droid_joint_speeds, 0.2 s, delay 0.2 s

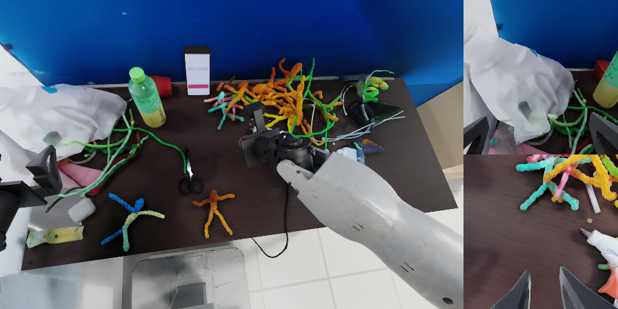R joints -4 -48 40 108 -64 -39 -27, 486 -201 79, 53 21 -82, 31 -95 -4, 26. L joints -32 2 3 -125 5 25 0, 443 239 204, 93 -1 -37, 0 -100 3, 89. Camera 272 -61 626, 31 -16 -94, -13 -98 13

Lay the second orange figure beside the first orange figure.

[-0.21, 0.08, 0.01, -0.28, 0.02, -0.02, 0.11, 0.68, 0.00, 0.00, 0.00, 0.00, 0.00, 0.00, 0.00, 0.00]
